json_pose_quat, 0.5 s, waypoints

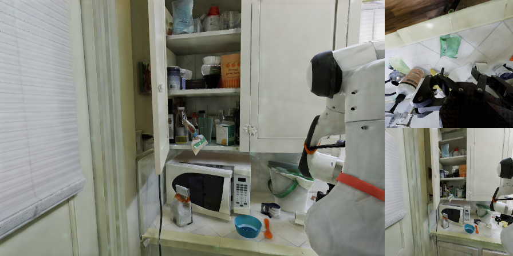R 244 -472 103, 13 -25 -96, 84 54 -2, 84. Camera -71 434 560, 85 -52 -10, -53 -85 -1
{"arm": {"position": [0.244, -0.472, 0.103], "rotation": [0.118, 0.473, 0.870, -0.077], "gripper": 0.084}}

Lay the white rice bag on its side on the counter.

{"arm": {"position": [0.325, -0.352, 0.225], "rotation": [0.158, 0.330, 0.928, -0.069]}}
